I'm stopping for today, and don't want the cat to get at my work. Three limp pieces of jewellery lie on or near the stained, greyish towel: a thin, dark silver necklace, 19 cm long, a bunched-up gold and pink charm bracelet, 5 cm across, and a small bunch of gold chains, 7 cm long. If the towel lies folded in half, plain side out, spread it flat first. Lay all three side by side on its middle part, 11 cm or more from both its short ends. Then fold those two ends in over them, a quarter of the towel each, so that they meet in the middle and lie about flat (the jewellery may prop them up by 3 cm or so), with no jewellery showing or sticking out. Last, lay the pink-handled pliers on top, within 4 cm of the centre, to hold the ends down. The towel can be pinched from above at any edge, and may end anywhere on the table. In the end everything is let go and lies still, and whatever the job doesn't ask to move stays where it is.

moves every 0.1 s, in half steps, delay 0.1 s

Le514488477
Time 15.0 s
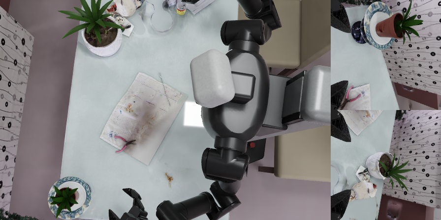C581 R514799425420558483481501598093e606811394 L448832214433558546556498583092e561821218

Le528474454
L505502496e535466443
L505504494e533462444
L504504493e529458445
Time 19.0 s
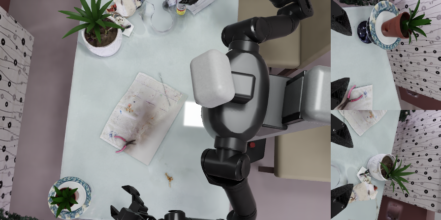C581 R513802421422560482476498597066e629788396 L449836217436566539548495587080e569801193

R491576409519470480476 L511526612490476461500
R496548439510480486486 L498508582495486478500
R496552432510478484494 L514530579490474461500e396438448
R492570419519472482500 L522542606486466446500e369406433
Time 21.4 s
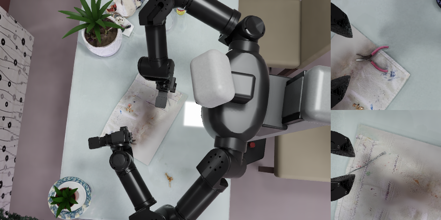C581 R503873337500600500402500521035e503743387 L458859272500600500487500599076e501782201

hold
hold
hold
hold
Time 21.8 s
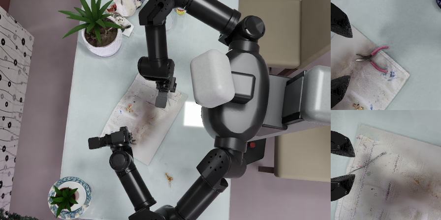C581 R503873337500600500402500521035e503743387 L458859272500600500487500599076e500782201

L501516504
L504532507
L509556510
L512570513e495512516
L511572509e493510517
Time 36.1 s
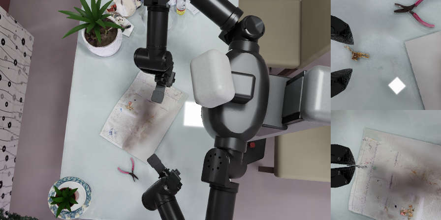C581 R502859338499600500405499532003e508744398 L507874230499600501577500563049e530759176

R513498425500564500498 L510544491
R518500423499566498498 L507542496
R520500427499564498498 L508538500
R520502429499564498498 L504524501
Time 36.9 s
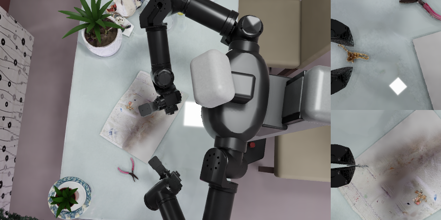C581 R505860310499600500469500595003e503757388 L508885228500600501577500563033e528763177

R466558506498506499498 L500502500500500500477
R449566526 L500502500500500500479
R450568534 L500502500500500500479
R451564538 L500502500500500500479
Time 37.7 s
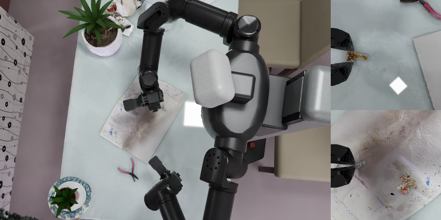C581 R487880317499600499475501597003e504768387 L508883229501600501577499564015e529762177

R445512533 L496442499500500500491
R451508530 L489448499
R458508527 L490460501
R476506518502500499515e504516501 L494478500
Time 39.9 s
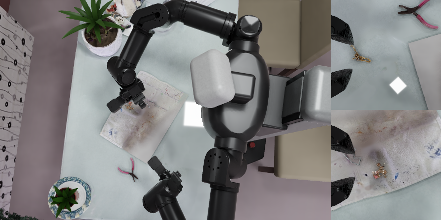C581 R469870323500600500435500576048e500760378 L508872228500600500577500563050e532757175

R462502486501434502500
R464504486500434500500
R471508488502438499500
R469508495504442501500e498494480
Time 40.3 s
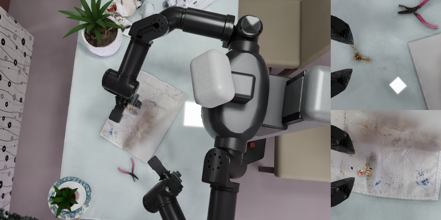C581 R461871319500600498407501537048e498757369 L508872229500600500577500563050e532757175

R484506503504468501500e500504494
R502504499500492500500
R504502499
hold
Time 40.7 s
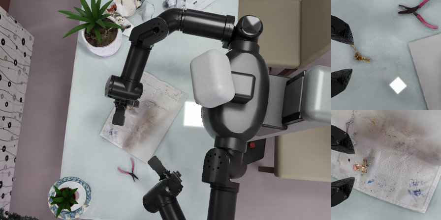C581 R458871319499600499402500518048e498757367 L508872229500600500577500563050e532757175

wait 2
R500518508500504500500 L501520498500510500500
R501536516500508500500 L501538496500520500500
R506550519501510498500 L508548500501522498500
R505550515499508498500e509554508 L508552498499522498500
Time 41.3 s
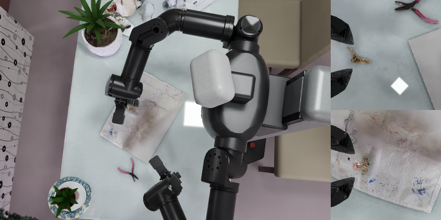C581 R458876321499600500402499522048e498760367 L507877228499600500583501556050e531759176

R504544507e509552508 L510546499499514498500
R508540500 L509538501
R505524496 L504526501
R503512497 L502518501
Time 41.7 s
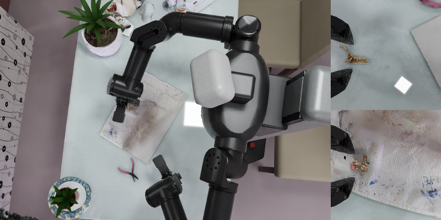C581 R458884323499600499403500524048e500767368 L508885227499600500587501549050e528763177

R501506498500500500460 L501510502
R501504498500500500460e502514501 L501506502
R502502499500500500460e503512503 L503506503
R505500496499500498478 L503506503
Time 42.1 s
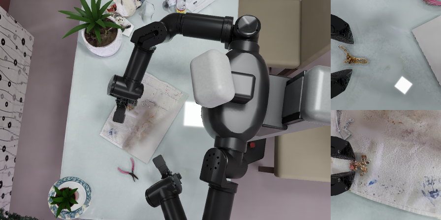C581 R457885323499600500403499524020e500769368 L508886227499600500587501549052e528764177

R504500499500500500483 L503506503
R502500499500500500483 L503506503
R502500499500500500483 L503506503
R500486500 L503506503
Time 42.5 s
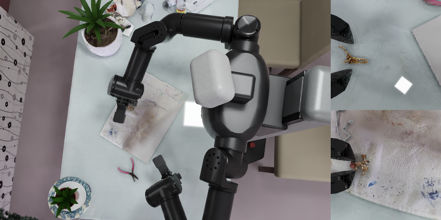C581 R458885322499600499403499524018e500769368 L508886227499600500587501549052e528764177

R500472500 L503506503
R498452499 L503506503
R498440499 L503506503
R495446497e499484517 L503506503
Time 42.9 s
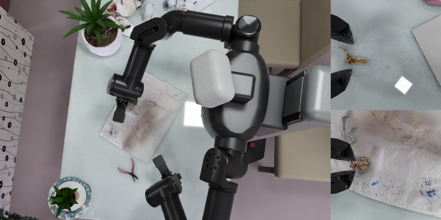C581 R459879323500600500403500524018e500766370 L508886227499600500587501549052e528764177

R495456497e500492515 L503506503
R503480495 L503506503
R501492498 L503506503
L503506503
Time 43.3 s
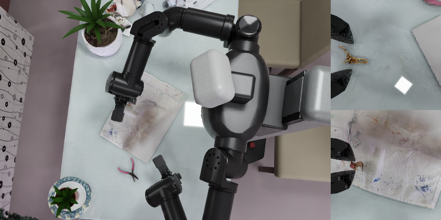C581 R458872322499600499403499524018e499764373 L508886227499600500587501549052e528764177

L503506503
L503506503
L503506503
L503506503
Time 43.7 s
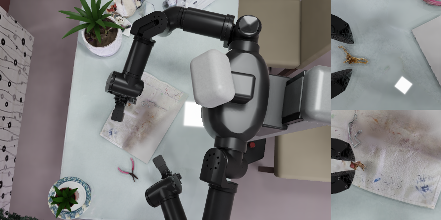C581 R458872322499600500403499524018e499764373 L508886227499600500587501549052e528764177

L503506503
L503506503
L503506503
L503506503
L503506503
L503506503
R492496488498528501490 L505502503
R485492477497556503490 L507500502
R485492465490566503490 L508498500
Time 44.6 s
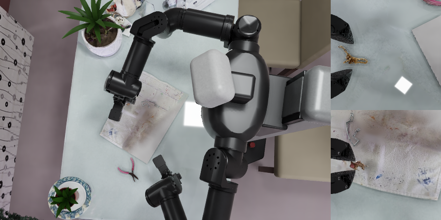C581 R457870323497600501407497537018e500766371 L508886227499600500587501549052e528764177

R490494461488568502490 L510494499
R491496465490570501490e513550481 L506496498499498498460
R497500463487570500490e515540493 L502498499499498498460
R493504477494568500490 L498500499500500500460
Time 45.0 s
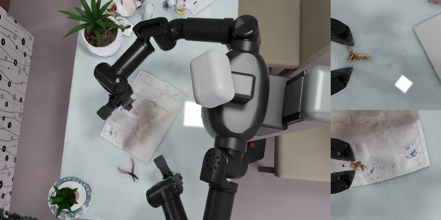C581 R454868316493600497433498575018e503778367 L509886227500600500587500550034e529763177

R499512482496562499490 L501500502502500499475
R520536475498534492490 L503500503502500499484
R533552471501508489490e498502471 L503500503502500499484
R537554472503500491490e492486475 L503500503499500498484
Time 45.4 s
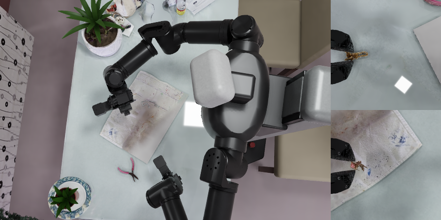C581 R454872311494600497462501592018e505785366 L509885227500600500587500550017e529763177

R539550484506498494490
R538540488506498494490
R539530484505498494490
R520516492503498497515
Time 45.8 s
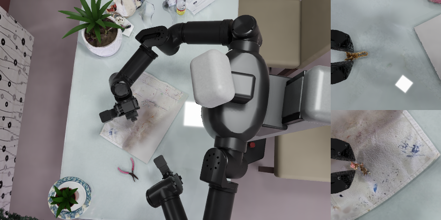C581 R462881307498600498462501592018e505783364 L510885227501600500587500550017e529763177

R507510496501498498515
R499506498502500499513
R498502499502500499506
hold
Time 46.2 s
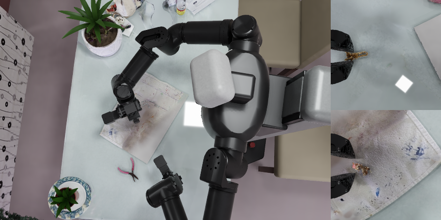C581 R464883306499600499462500592029e505784364 L510885227501600500587500550017e529763177

hold
hold
hold
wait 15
R500476500500508500500 L496476501
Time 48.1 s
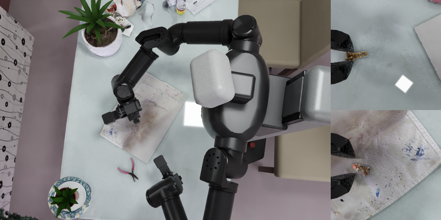C581 R464883306499600499461501592030e505784365 L510885227501600500587500550017e529763177

R500454500500516500500 L496452501
R513432515498532501506 L492424507
R526420532498544499506 L488406514
R557454562497546497505 L470424553501486504490
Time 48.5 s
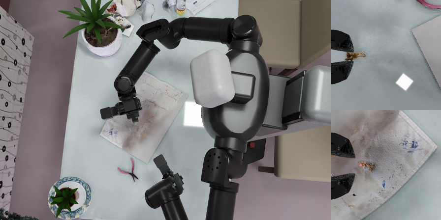C581 R465872308498600500479500598032e507784374 L511875228502600500587498550017e530760176

R575488582496546499500e556502636 L458452588500470506490
R589510594498544499500e566492635 L450480611501466504490
R587512601502538499500 L452496617501466502490
R588514596499540498500 L457502618500466500490
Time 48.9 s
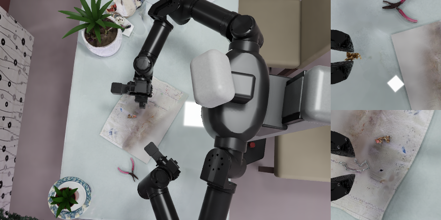C581 R478869325498600499514501599035e519786400 L504866245500600500574500568017e520766181

R590516596499542496500 L463504620502468499490
R581512586499538498500e579474580 L463504620502468499490e447572566
R573510576499534498500e571464568 L467502619502468499490e451570573
R553504557499522498500 L468504621502466499490
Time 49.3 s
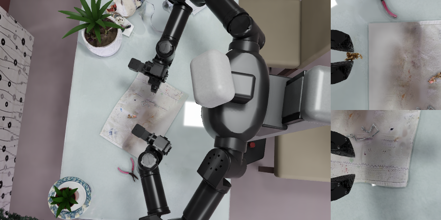C581 R494872344498600499543502590035e536785417 L496867269500600500554500584017e507779194

R534504538500514500500 L465504619502466499490
R517502516500508500500 L464526595502478499490
R509502503 L462548566502490499490e464518566
Re492488502 L460558541e466506554
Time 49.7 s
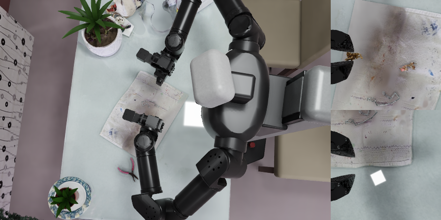C581 R500872351498600499551502586035e543782423 L488871290500600501536499593017e499789209

Re490486501 L456556526
L460542521
L467528521
L479514515500500500515
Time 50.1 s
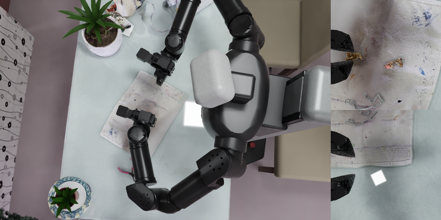C581 R500872351499600499551502586035e542780423 L480881296500600501535499594017e495791217

L493504504500500500515
L500500500499502498513e489486505
Re492490500 L501500502499502498506e489486505
Re494490500 L496498501
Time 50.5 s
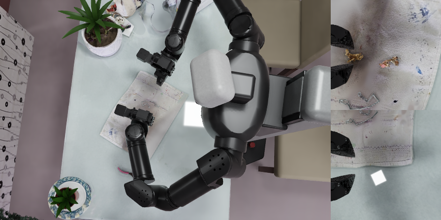C581 R501872351499600499551502586035e542780423 L479882297500600501535499594030e493790220

hold
hold
hold
hold
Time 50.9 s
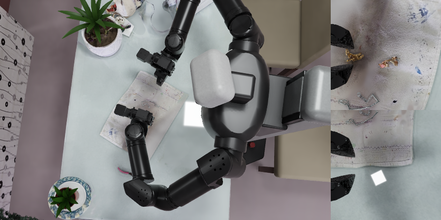C581 R500872351499600499551502586035e541779423 L478882297501600501535499594030e493790220

hold
hold
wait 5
L501478498
L502456499500504500500
